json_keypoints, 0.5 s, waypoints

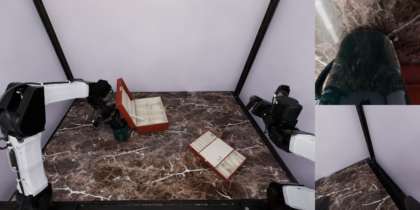R 354 -463 223, 93 -31 -18, -35 -90 -25, 96. L 358 196 86, -2 -48 -87, 100 -2 -1, 20. Camera -166 5 652, 76 0 -65, -1 -100 0
{"right": {"points": [241.7, -425.1, 243.9, 374.0, -410.5, 237.4, 333.2, -515.2, 208.1]}, "left": {"points": [360.6, 254.5, 190.9, 378.0, 196.0, 85.7, 338.5, 196.8, 86.1]}}

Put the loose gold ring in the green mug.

{"right": {"points": [241.7, -425.1, 244.1, 374.1, -410.5, 237.6, 333.2, -515.3, 208.3]}, "left": {"points": [361.0, 250.7, 184.3, 376.0, 190.5, 80.1, 342.0, 190.9, 80.6]}}
